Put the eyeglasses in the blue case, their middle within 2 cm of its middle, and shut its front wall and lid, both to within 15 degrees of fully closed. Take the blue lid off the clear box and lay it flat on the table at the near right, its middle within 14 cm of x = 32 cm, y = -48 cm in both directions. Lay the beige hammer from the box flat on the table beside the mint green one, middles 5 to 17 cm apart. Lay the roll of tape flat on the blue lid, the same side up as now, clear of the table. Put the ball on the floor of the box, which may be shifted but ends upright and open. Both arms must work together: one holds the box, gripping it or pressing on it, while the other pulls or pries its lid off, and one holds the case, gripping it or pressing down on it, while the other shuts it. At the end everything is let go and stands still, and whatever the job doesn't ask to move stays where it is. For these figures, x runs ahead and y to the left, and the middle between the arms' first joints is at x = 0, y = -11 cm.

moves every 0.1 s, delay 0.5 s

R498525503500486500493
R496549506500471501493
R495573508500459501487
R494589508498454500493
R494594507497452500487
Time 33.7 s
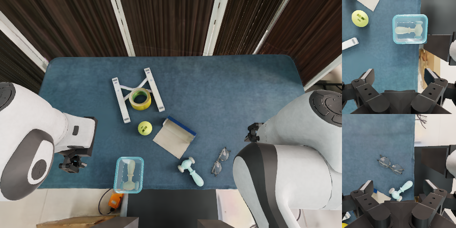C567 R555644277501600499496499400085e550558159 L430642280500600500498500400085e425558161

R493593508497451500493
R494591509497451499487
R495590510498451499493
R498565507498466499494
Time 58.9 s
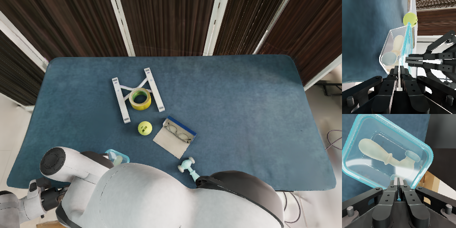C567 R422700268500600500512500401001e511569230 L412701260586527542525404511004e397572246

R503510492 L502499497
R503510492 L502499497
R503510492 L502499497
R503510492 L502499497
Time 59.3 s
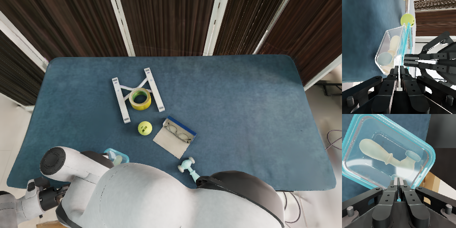C567 R422699268499600500512500401001e512569230 L412699260587526543524404511003e398570245

R503510492 L502500498
R503511493 L502500498
R503511493 L502500498
R503511493 L502501498
R503511493 L502501499
R503512493 L501501499
R503512494 L501501499
R503512494 L501502499
R503512494 L501502499
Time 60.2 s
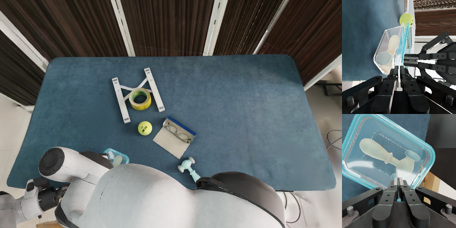C567 R422699268499600500513501401001e512569230 L412698260587526542523403511003e398570244

R502512494 L501502499
R502512494 L501502499
R502512494 L501502499
R502512494
R502512494
R502499494 L501496500
R502487494 L501491500
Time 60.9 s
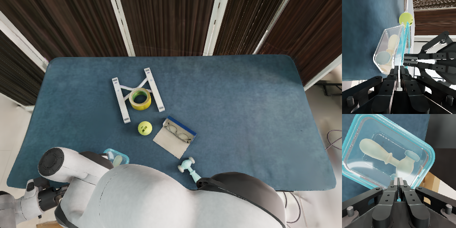C567 R422699268500600500513501401001e512568230 L412698260587525542523403511003e398570245

R502474494 L500486500
R500464494 L498483500
R499470495 L497489501499498504497
R500478495 L496496503498497506497
R501487494 L495502503498496506498
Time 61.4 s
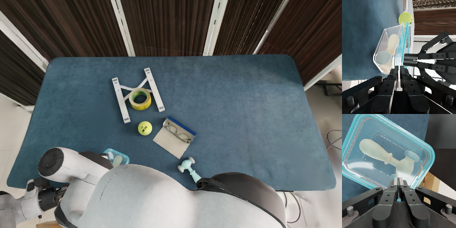C567 R422698267500600501513500401001e512568229 L412697260588524541522403511003e398570245

R501494493497499501499 L495507502498496506498
R501496493497499501499 L494510502498497507498
R501496493497499501499 L493511502498497507498
R501496494 L493510503498497507498
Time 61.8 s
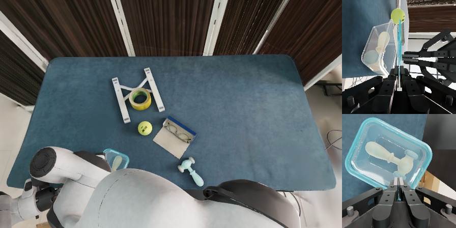C567 R422691268501600502513502401001e514566227 L413692259590520539518402509003e399568242

R501496495 L493509504498497506498
R502496497 L493507504499497505498
R503496499 L493507504499497504498
R505497501 L493506504499497503498
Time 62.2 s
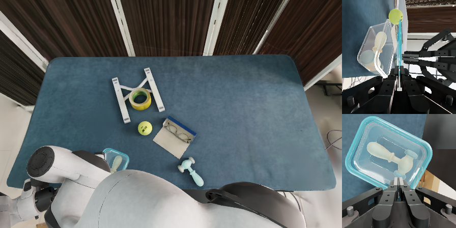C567 R422690267501600502512502401001e515565226 L414690259589520540518402509003e400566240

R505498501 L495506502
R504499501 L497506501
R502500501 L497505500
L498505500
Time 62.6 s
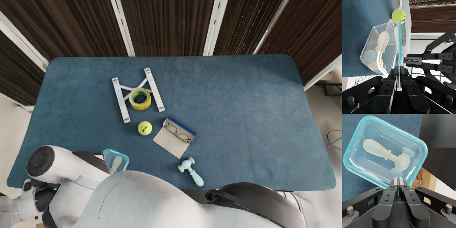C567 R421690266499600500513500401001e515565226 L413691259588524540522403510003e401565238

L498504499
L499504499
L499503499
L499503499
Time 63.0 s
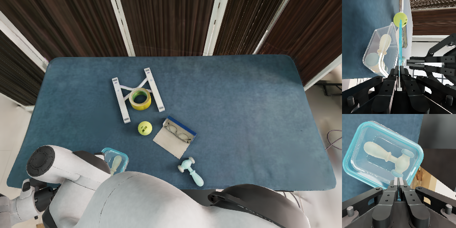C567 R422689266500600500513500401001e515564225 L412692260587525542523403511002e401564238

L499503499
L500503499
L500503499
L500502499
L500502499
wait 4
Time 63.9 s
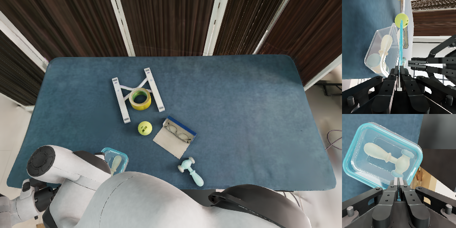C567 R423689266500600500513500401001e516564225 L412692260587526543523403512002e401564238

hold
hold
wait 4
L499504499
L499510499
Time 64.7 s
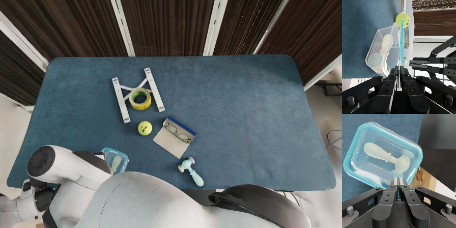C567 R423689266500600500513500401001e516564225 L412693260587526542524404512002e401565239

L498515499
L498519499
L497517499
L497514500
L496510501501498498497
L496508502502498498497
L496504502502497498523
L496502503502497499523
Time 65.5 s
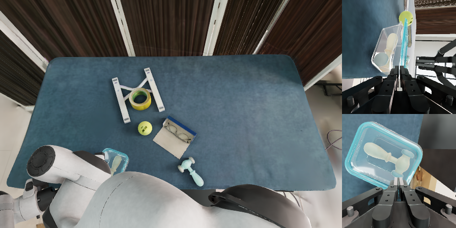C567 R423689266500600500513500401001e516564225 L412697259587528540525404512003e400568243

L496501502502497500523
L497499503502497499511
L497497504502497499500
L497496505502497499500
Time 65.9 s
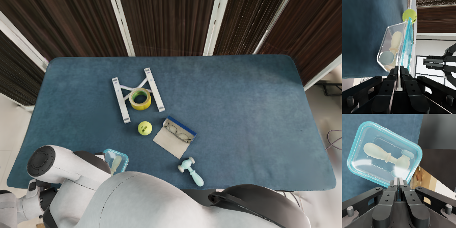C567 R423689266500600500513500401001e515564225 L412700259588527539524404512003e398572247

L498495505502497499500
L499495503
L500495503
L501495502
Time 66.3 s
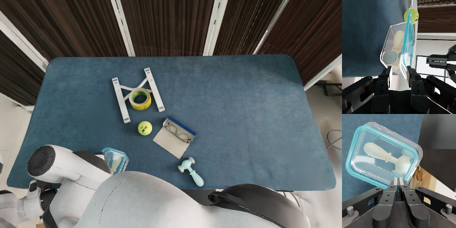C567 R422689266500600500513500401001e515564225 L412702258588527539524404513026e398573249

L501495502
L501496502
L501496502
L501497501
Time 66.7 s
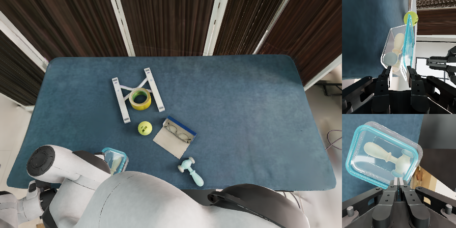C567 R422689266500600500513500401001e515564225 L411702259587527541524404512026e396574248

L501498501
hold
hold
hold
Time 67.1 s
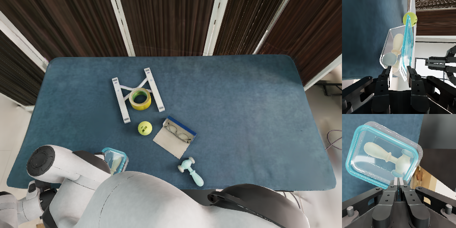C567 R422689266500600500513500401001e515564225 L411701259587526542523403512026e396574248

hold
hold
hold
hold
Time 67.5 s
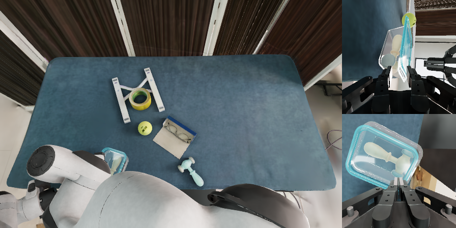C567 R422689266500600500513500401001e515564225 L411701260587526542523403511026e396573247

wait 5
L497500508
L495499515
L496500515
L496500512
L497502508
L497503505
L497503504499502501474
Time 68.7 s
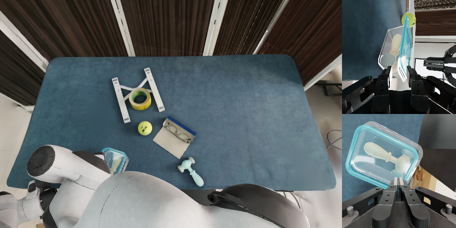C567 R422689266500600500513500401001e515564225 L411701260587525543523403511026e396573247

L497503504499502501474
L497503504499502501476
L497503503499502501491
L498504502499501501492
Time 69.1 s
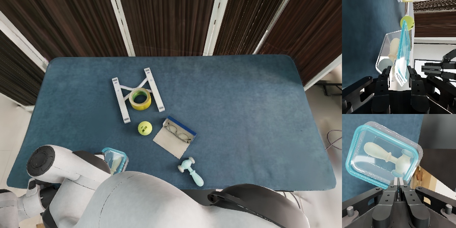C567 R422689266500600500513500401001e515564225 L411700262587525543522403511026e397572247

L498504500499501501492
L498504499500500501492
L498504499
L498504498
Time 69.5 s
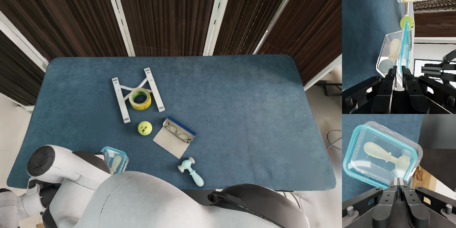C567 R422689266500600500513500401001e515564225 L411700263587525543522403511008e397572247

L498504498
L498504498
R501488500 L498499498
R501476500 L498494498
R501465499 L499488498
R501456498 L499483498
R501452495 L501474499
R502452493 L503466498
R502454492 L506459496
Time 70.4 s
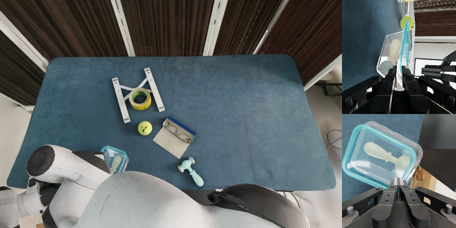C567 R422688266500600500513500401001e516564225 L411700264587525542523403511008e398572247

R502456492497500502499 L509455493
R502470492497500502499 L512462492
R502482492497500502499 L513471492
R502493492497500501499 L515480491501502497493
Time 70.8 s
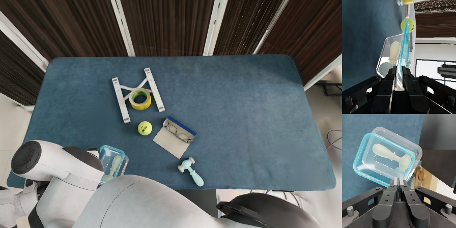C567 R422678268501600502513502401001e518561222 L408698265586527543524404512008e399570245

R502498492496500501499 L515486490500503497493
R502499492496500501499 L514489489500503497493
R501499493497500502499 L513489489500504498493
R501499495 L510489492501502498493
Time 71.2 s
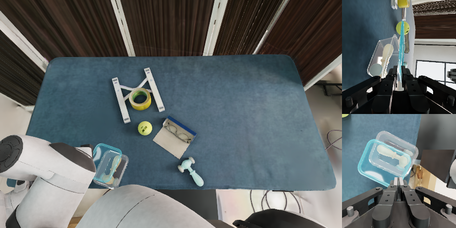C567 R422666268501600503513503401001e521559218 L407690266586528543525404512007e402564238

R502499496 L506490496
R503499497 L503493499
R503500498 L500496500
R503500499
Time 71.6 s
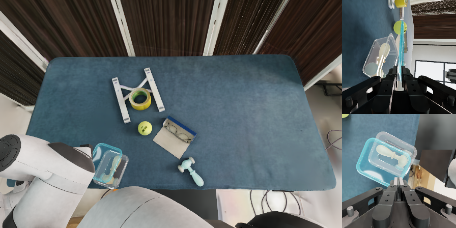C567 R422665267501600502513502401001e522558218 L408689265586527543524404513007e402562234

R502499499 L498502500
L499503499
L499503499
L499503499
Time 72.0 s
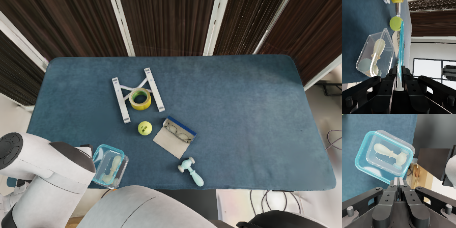C567 R422665266500600500513500401001e522558218 L411686263587525542523403511007e403560231

L499503500
L499502500
L499502500
L499502500
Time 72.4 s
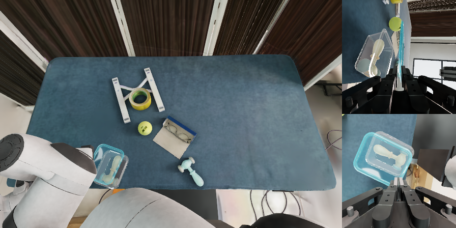C567 R423665266500600500513500401001e523558217 L411685263587525542523403511007e403560230

L499502500
R525500504499504500499 L505484501499501501493
R551498508499507500499 L511465503499502502493
R575496512500509500499 L537464521500506505493
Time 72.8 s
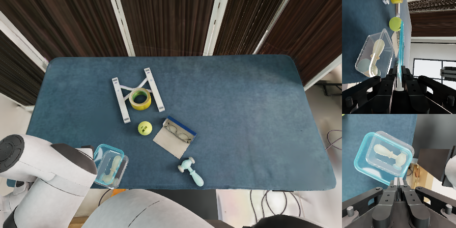C567 R423665266500600500514500401001e524557216 L411686263587526542523403511007e404559230

R590492514502510499499 L561466540502508508493
R595490512503511499499 L584472552503511509493
R594489508503511500499 L596480556503512509493
R592490506502511500499 L597486554502513508493
R590491506502510500499 L594492550501513507493
R588492507502510500499 L589496547501513507493
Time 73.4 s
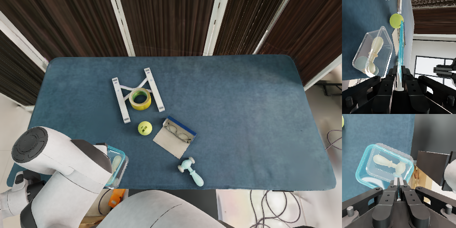C567 R434666269499600498507498400001e529555213 L413682265588530537527405514007e407556223

R586492507501510501499 L585497548500514507493
R585492507501510501499 L583497548500514506493
R585492507501510501499 L583499549500514505493
R585492507500510500499 L584503546499514505493
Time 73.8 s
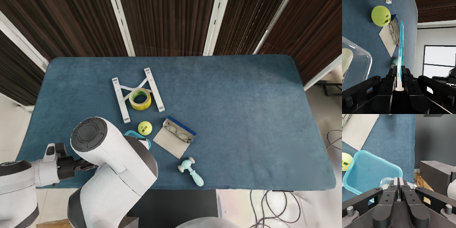C567 R462663273500600499495499400001e541551199 L440677281589538525537408507007e415551209

R585491506500510500499 L585506543499515504493
R586491506500510499499 L587507539499515503493
R587491507500510498499 L588506537499514502493
R588491508500509498499 L589505533498514501493
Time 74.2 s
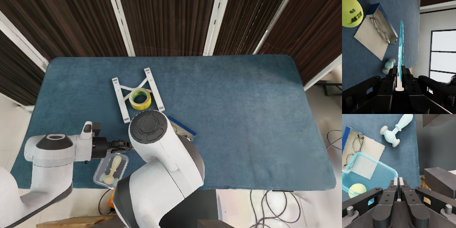C567 R489662277500600500484500401001e550550187 L466675292589545510545411500007e422551214

R587491508500509498499 L590504529498514500493
R587491509500509497499 L590503525498515499493
R587492509500509497499 L590502520498516498493
R587492509499509497499 L590501515497517497493
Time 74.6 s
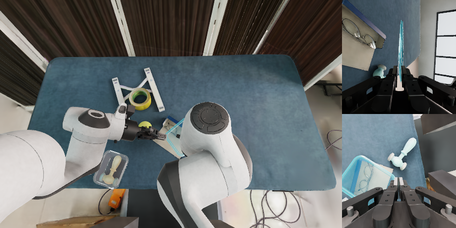C567 R514661281498600500472499404001e555552178 L491674301587549493549413493007e432554225

R587492509499510497499 L589501512497518497493
R588490512499510497499 L586502510497518497493e534543540
R589489514498510497499 L584503509497517496493e533547539
R590491517497509497499 L568515508497514496493
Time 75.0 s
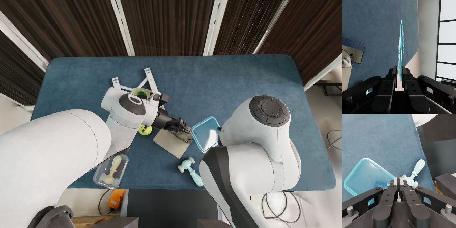C567 R540659284497600501462500408001e556553173 L517675307584550480548413486007e443561235

R592494519496509497499 L551526509497511496493
R567498516495506497499 L529543509497507497493
R543501513494503496499 L515554508498505498493
R521502509494501496499 L508550506499503498493
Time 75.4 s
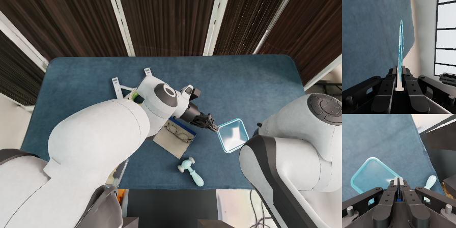C567 R565657286497600503452501413001e556553172 L542675308581548465544412480007e454570244

R510501507495499496499 L507541505500503497493
R507499505496499496499 L508520506500502496493
R507498504496499496499 L509504508501501496493
R505498504496500497499 L508499508501501496514
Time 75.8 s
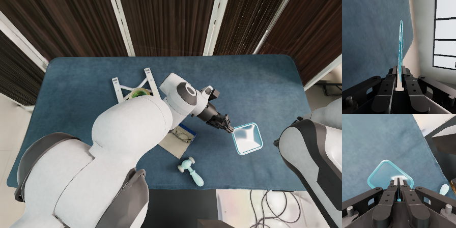C567 R587655289496600505443502418001e556552177 L556684309578546457541411479007e461581253

R504499504497501498499 L507503507501500496500
R503501503 L506510506501500496507
R502501501 L506515506501500496500
L506517507501500496500
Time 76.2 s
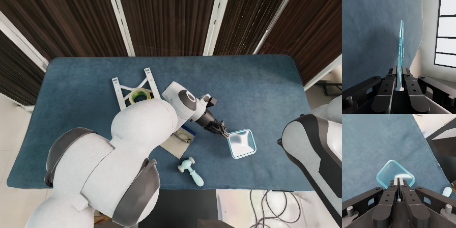C567 R590655290498600503444501417001e557551181 L556699308576546455541411479007e464590258

L507516508501500496500
R499499498 L508515509501500496508
R499499498 L509514509501499496508
R499499498 L509508509501499496507
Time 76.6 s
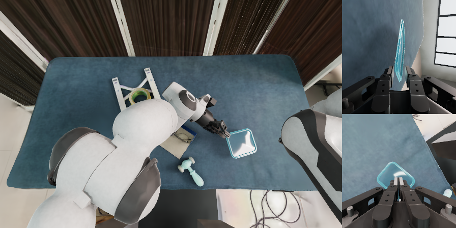C567 R591655291500600500444500417001e557551183 L556701308576546454541411479018e465592259

R499499498 L510502509502499496500
R499499498 L510497509502499496500
R499499498 L510494509502499496500
R499499498 L509494508502499496500
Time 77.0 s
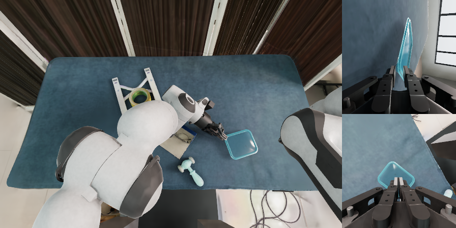C567 R591655291500600499443500418001e557551184 L555707308576546454541411479019e465596260

R499499498 L509495508501499496500
R499499498 L508496507501499496500
R499499498 L506498505500499497500
R499500498 L504500503
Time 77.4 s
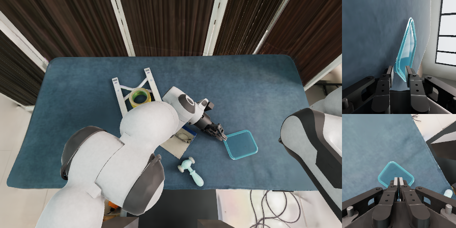C567 R591655291500600499443500418001e557551184 L555710308576546453541411479022e466598261

R499501498
R499502499
R499502499
L499498499
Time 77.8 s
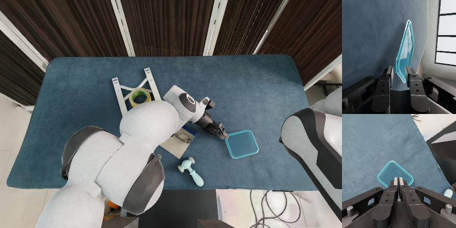C567 R591655292500600500443500418001e557551184 L557708310577545454539411478022e466598262

L499498499
L499498499
L499498499
L499498499
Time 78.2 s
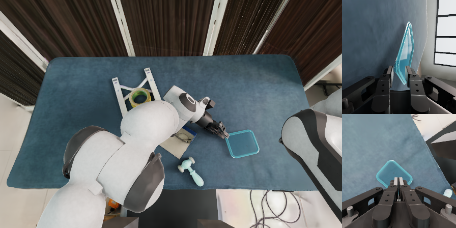C567 R591655291500600500443500418001e557551183 L558709311578544455538410478022e466600262

L499498499
L499498499
L488497505
L478495512
L468479519
L461462523
L465444519
L470433512501502503500
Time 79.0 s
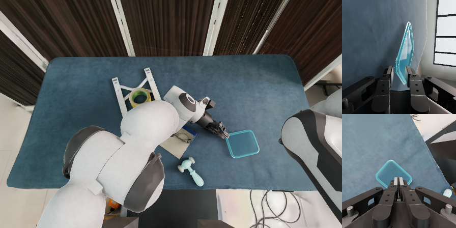C567 R591655291500600500443500418001e557551183 L558709311578544455538410478022e465600262

R474504498500491500499 L465440497501499506500
R447508495500482500499 L456453483501496509500
R423512493500474500514 L436474470500492512500
R411513490501471500505 L419490463500488514500
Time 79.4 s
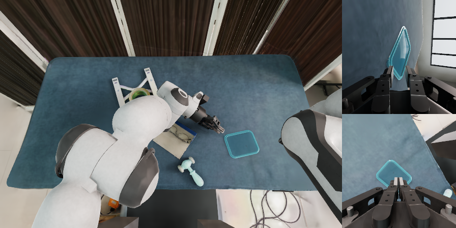C567 R591655291500600500443500418001e557551183 L550701319580540456535409479022e461596263

R409512488501470500508 L409500459500485515495
R411512487501470501500 L405502456501484514495
R413512488500470502506 L406500454502484512493
R413512490500471503500 L408498454502483511500
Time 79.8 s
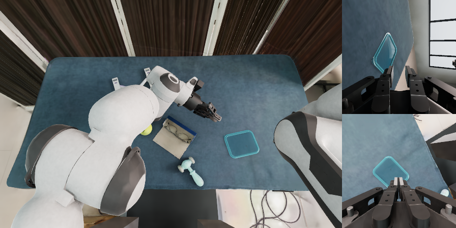C567 R584657291500600499451500413001e557551182 L543684322581541459536409479022e456586259

R413513491500471503506 L410496453502483509500
R413513491499471502500 L412495452502482508500
R413515492499471502506 L413495451502482507500
R412517493498471501500 L414495450502481506500
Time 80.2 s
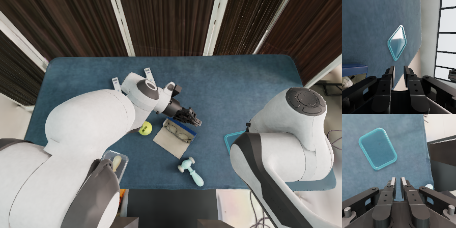C567 R556661288502600500480500402010e558552177 L520684316581550470548413486017e448571249

R411520495497471501507 L415494447502481505494
R410521496496471501500 L415494445503481504494
R408520499495471500507 L416494443503482503493
R407520501495471500500 L417494440503483502500
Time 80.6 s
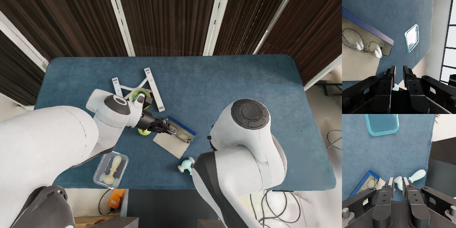C567 R530663285501600502511502401016e559552178 L493684307581557485556418494015e437560235

R405521501495471500506 L418494438502483501500
R404522501495471501500 L420494438503483500500
R403523500495471501506 L422494438503483499500e487501418
R402523499495471500500 L424494438504483498500e497504424
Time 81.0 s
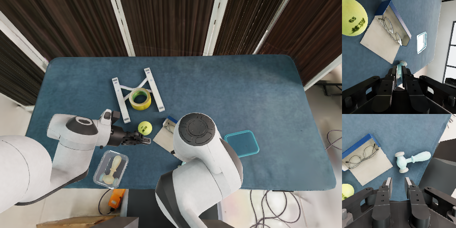C567 R504667280500600504541503409023e556551185 L468683296580559503559420506009e427553220

R402523498495471500507 L426494438504484497494
R402523499495470500500 L428494439504484496494
R403524500496470499506 L441501450503486496494
R403524501496470499500 L453509460503488496500
